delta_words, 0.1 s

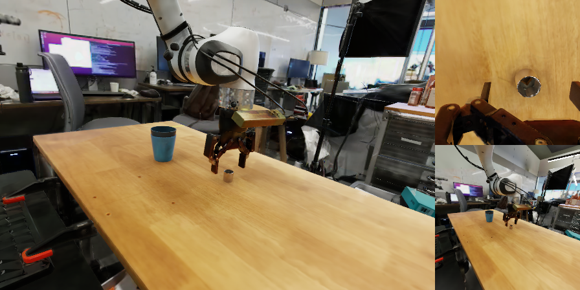R 50 265 609, -1 100 0, -82 -1 -57, 87. Camera 298, 2 31 95, 100 -8 0

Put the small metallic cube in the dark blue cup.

R down 3 tipaway 0 open 1
